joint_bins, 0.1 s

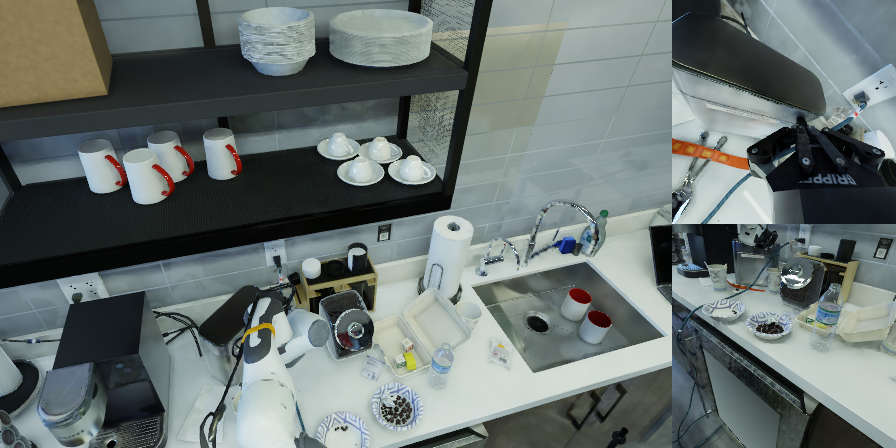R joints 17 37 -26 -85 87 150 56, 863 -12 197, 76 31 -57, 62 -64 47, 1. Camera -65 18 1287, 75 -20 -63, -26 -97 0

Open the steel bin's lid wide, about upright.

126 133 128 137 124 125 132 1
